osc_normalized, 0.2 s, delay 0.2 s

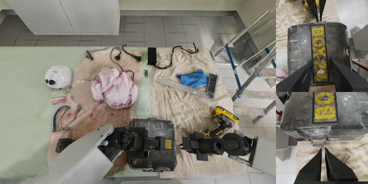R 384 -88 46, 4 58 -82, 100 -6 1, 9. L 389 72 99, 1 -48 -88, -99 8 -6, 46. Camera 328 111 678, 46 -1 -89, 0 -100 1

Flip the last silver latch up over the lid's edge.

[0.002, 0.034, 0.015, 0.000, 0.000, 0.000, 0.78, 0.000, -0.003, -0.001, 0.001, -0.006, 0.000, -0.03]
